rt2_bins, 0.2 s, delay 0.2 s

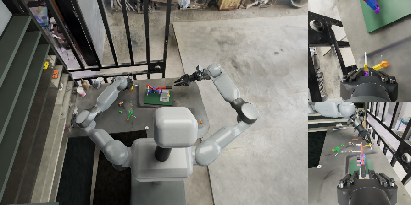R 571 -141 228, 9 78 -62, 99 -11 0, 28. L 687 212 72, 53 -22 -82, -76 30 -58, 13. Camera -184 39 1283, 49 -1 -87, -2 -100 0

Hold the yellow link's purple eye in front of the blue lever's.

0 128 128 128 128 128 128 172 81 107 132 96 135 110 255
